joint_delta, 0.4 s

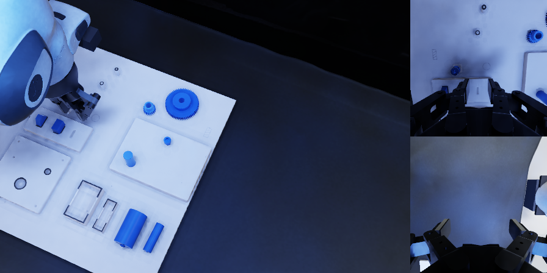R joints 0 -41 0 -154 0 111 44, 322 -254 298, -3 0 -100, -100 0 3, 85. L joints 8 9 1 -145 -1 156 -30, 460 319 71, 3 -1 -100, -9 -100 0, 29. Camera 196 -13 787, 37 13 -92, 33 -94 0

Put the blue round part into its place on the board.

L438541482578513446398519
